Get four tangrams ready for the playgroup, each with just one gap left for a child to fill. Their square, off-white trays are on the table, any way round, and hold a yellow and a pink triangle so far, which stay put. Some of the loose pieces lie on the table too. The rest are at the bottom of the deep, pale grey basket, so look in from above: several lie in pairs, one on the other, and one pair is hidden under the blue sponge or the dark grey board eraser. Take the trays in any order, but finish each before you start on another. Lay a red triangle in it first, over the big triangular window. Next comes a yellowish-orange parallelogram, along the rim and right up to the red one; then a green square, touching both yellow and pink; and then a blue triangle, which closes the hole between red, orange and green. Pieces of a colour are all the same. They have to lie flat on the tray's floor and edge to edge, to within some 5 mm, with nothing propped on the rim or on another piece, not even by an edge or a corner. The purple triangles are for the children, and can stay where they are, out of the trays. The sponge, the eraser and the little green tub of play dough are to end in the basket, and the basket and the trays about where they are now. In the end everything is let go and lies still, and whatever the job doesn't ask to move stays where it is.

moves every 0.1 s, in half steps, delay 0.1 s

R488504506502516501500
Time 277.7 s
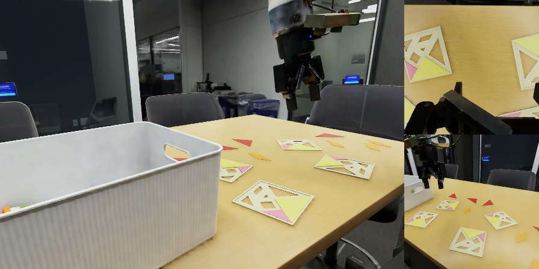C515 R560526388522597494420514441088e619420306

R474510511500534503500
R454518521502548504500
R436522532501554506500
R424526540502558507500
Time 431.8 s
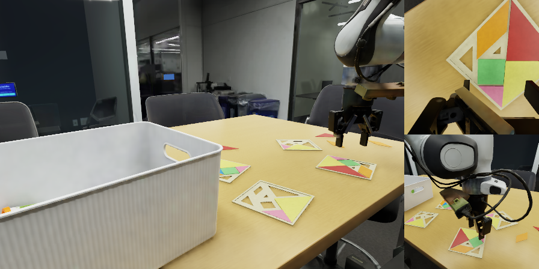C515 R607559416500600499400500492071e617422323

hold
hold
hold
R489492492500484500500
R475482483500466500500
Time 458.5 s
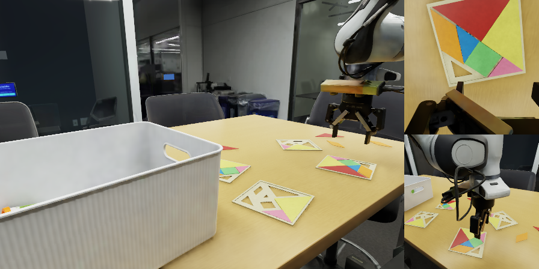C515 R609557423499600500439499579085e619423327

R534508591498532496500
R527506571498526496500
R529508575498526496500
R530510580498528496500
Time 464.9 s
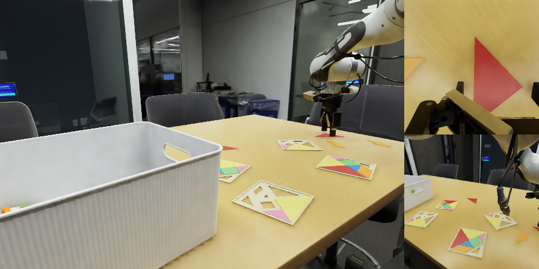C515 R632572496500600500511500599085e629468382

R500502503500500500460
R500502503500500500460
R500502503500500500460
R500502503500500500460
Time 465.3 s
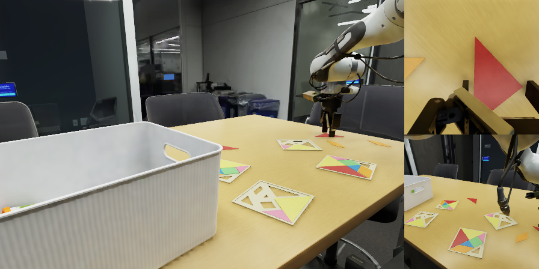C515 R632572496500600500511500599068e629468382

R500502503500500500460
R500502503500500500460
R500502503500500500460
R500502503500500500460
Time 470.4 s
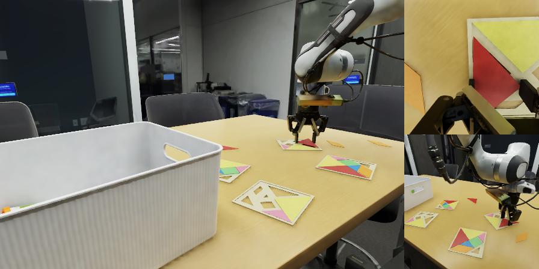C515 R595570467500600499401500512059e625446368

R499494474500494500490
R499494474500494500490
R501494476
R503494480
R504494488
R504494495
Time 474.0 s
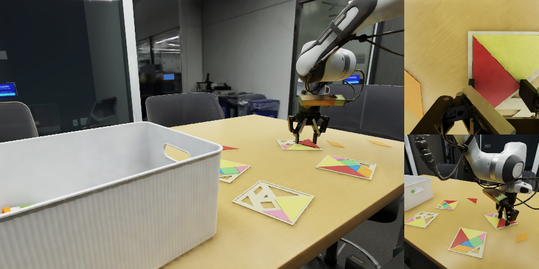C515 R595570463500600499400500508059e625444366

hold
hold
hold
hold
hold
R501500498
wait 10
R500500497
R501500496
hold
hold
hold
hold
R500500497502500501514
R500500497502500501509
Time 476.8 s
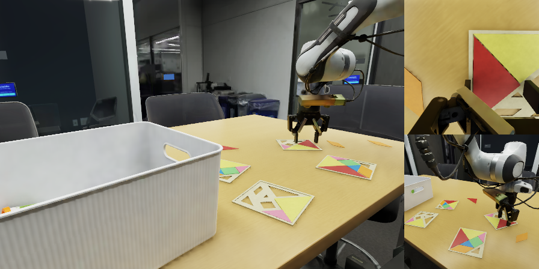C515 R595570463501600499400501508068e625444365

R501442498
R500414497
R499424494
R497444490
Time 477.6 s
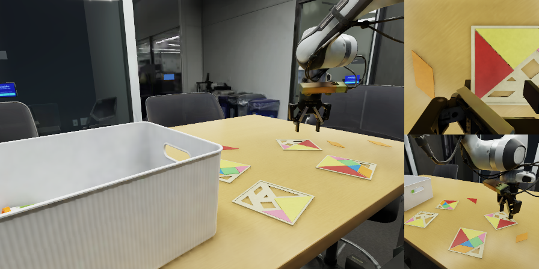C515 R595560464502600501400502509068e624440361

R495494494
R497494498
R500494497
R500496497
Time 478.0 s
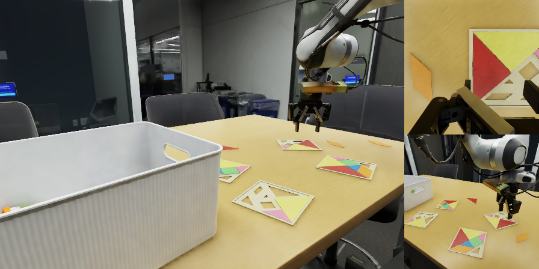C515 R595559463500600500400500509068e624440361

R500496500
hold
hold
hold
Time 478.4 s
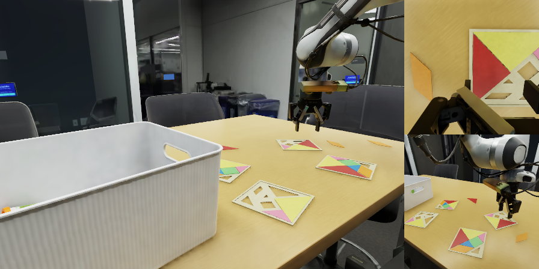C515 R595559463500600500400500508068e625439361

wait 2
R526502499
R553500500500498500500
R580502500
R598502499
R600502498
R597504498
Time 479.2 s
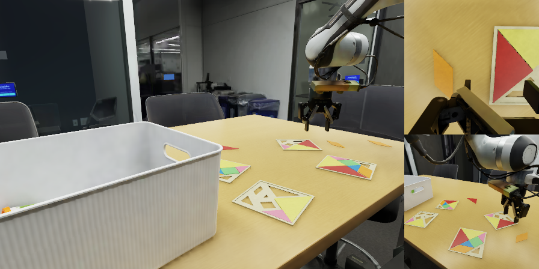C515 R606559464500600499400500508068e628439360

R594504499501498498500
R590504500
R592506502503496500500
R594508501
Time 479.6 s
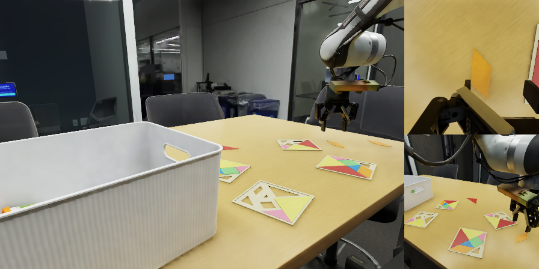C515 R619559463500600498400500507068e631438359

R593508503
R593512503
R592514507
R588516509504496501500
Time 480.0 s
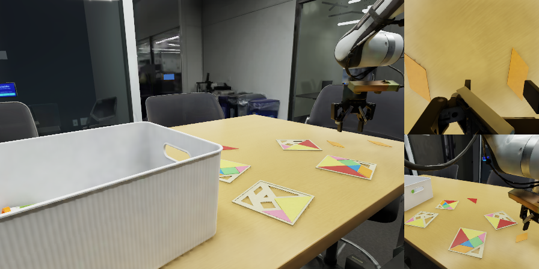C515 R633560463500600498400500506068e635439358

R590522513
R589528515
R583532520
R562530524
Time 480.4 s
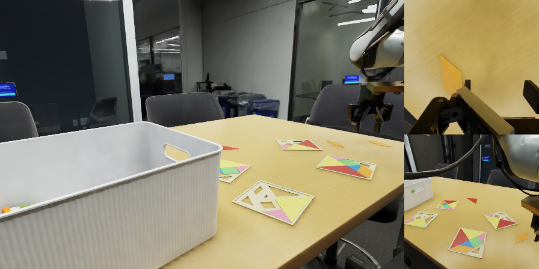C515 R649561461500600498400500505068e639439357

R548536526
R537538531
R533540530
R531540531
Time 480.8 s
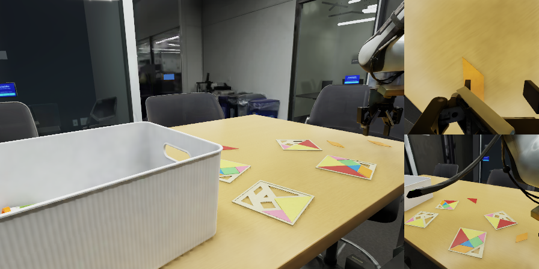C515 R656564460500600498400500505068e642440358

R530536530
R527532531
R525530529
R524528528
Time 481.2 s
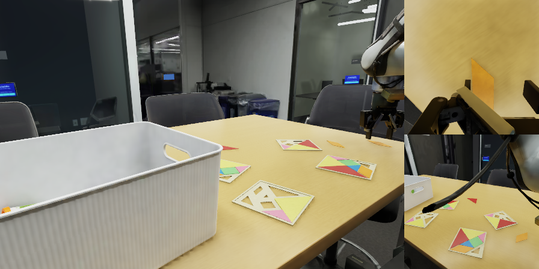C515 R660567461499600498400499505068e644442359

R524528528
R522528527
R519524527
R515522526
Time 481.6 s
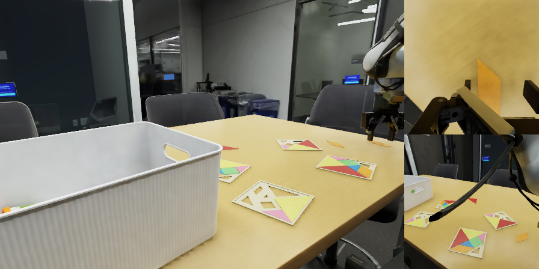C515 R661568461499600498400499505068e645443360

R512518527
R512516527
R511516526
R511516526
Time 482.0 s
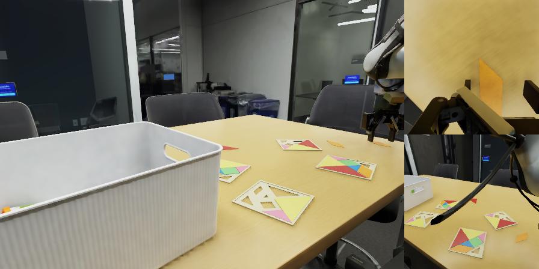C515 R662569461499600498400499505068e645444361

R509516522
R508514516
R504508511
R502502504
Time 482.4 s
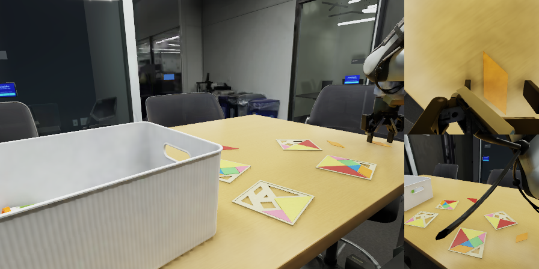C515 R663571464498600500400499505068e646445362

hold
R498494499
R500494497
R501496496
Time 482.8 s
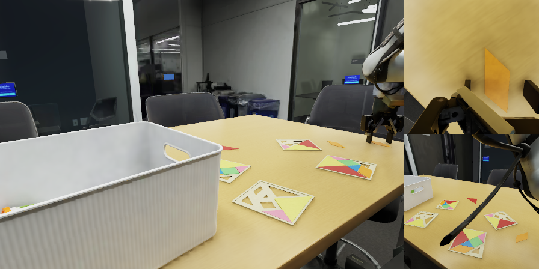C515 R663571465499600500400499504068e646446363

R502496494
R499496494
R499496494
R499496494
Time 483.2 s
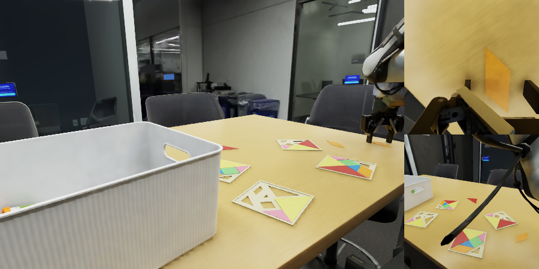C515 R663571465500600500400500504068e646446363

R499496494
R500496497498496499500
R498496499498490499500
R498496499498490499500
R498498499500492500500
R500498497499494502500
hold
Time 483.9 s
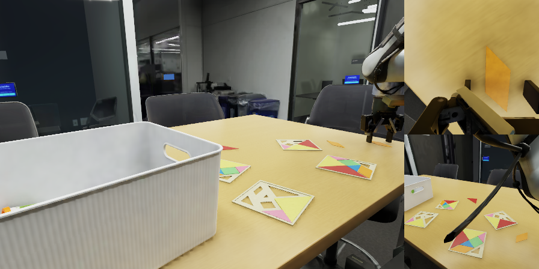C515 R663571465501600500400501502068e646446363

hold
hold
hold
hold
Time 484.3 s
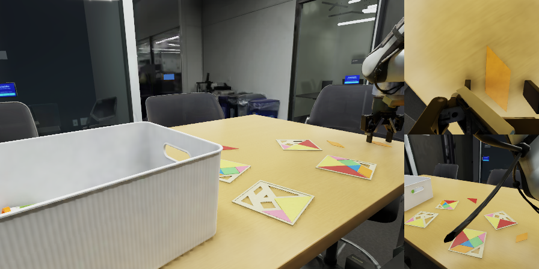C515 R663571465501600500400501500068e646446363

hold
hold
hold
hold
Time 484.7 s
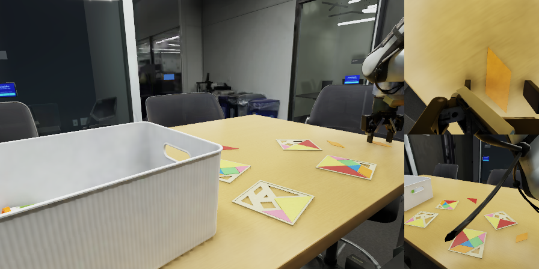C515 R664571464501600499400501499068e646446363

R496500502502500501460
R496500502502500501460
R493500502502500501460
R496500502502500501460
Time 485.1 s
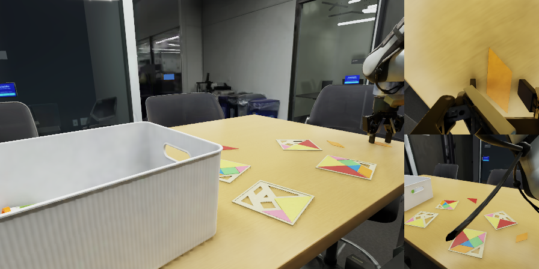C515 R664571464501600499400501499056e646446363

R497500500502502501460
R499500502500502500462
R500502500500500500471
R500502500500500500472
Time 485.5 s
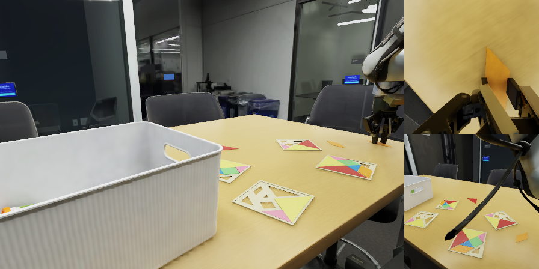C515 R663571465500600500400500499029e646446363

R500502500500500500472
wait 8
R494488501
R487474500
R466460505500486500490
R446448505500470497490
R429448504500456497490
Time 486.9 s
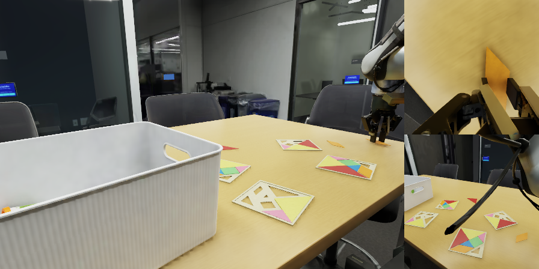C515 R661569466500600501400500496029e645445362

R422454504498450496490
R420464500498448493490
R421472498499448492490
R424478498499446492490
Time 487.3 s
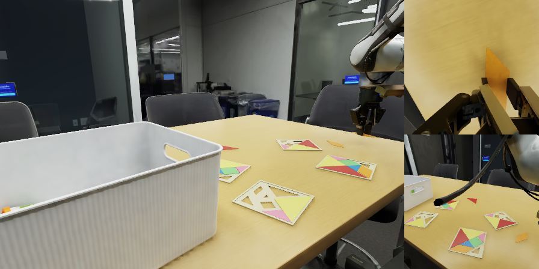C515 R648562468499600501404499473029e642443361

R427482497500446490490
R428484498500446490490
R427486500500446490490
R426486502500446490490
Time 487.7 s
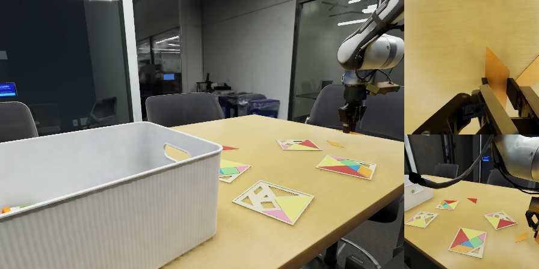C515 R635561469499600502414501448029e639442361

R426488502500446490490
R426492504502446491490
R426494504502446491490
R427500507502446491490
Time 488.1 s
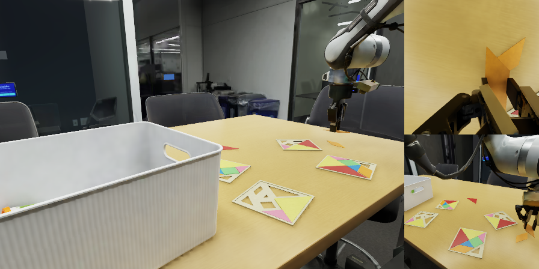C515 R622559470500600503431502427029e636442362

R426504509503446492490
R423508512503446492490
R424514515503446492490
R423520519504446495490
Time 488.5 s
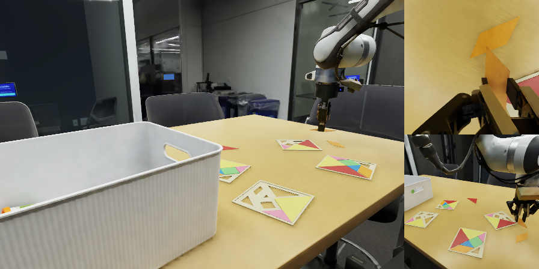C515 R610559470501600504453504412029e633442362

R421522525505446496490
R423526529507446498490
R429528534507450498490
R445526533507460498490
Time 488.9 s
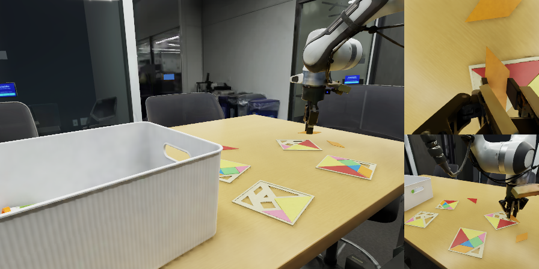C515 R598561470501600505478505403029e631443365

R457530533506476499490
R467532533504486498490
R474532531504494498490
R477530530504496498490
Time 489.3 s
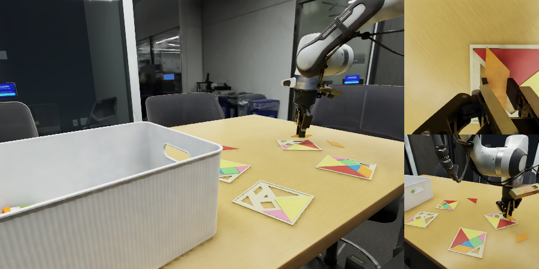C515 R593564471500600506490506401029e631446367

R480526530
R485522529
R493520530507500498490
R499518527505500496490
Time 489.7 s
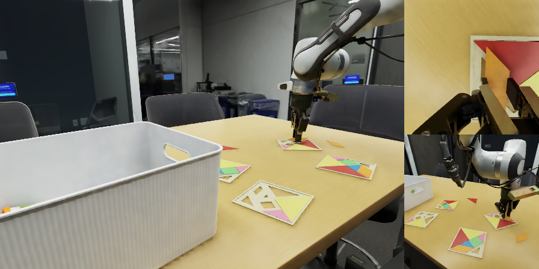C515 R589567471499600505492505400029e630448369

R506514525505502496490
R512512524505502496490
R509508524505500496490
R505508524505500496490
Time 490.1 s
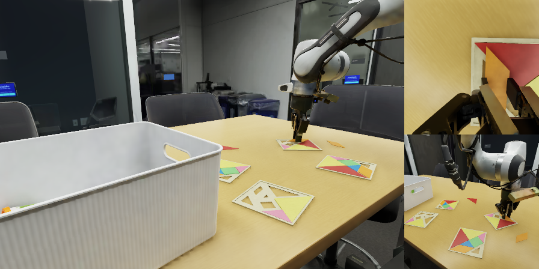C515 R590569472499600505492505400029e630449370

R502506524505500496490
R500506523505500496490
R500506523505500496490
R500506523505500496490
R500508520
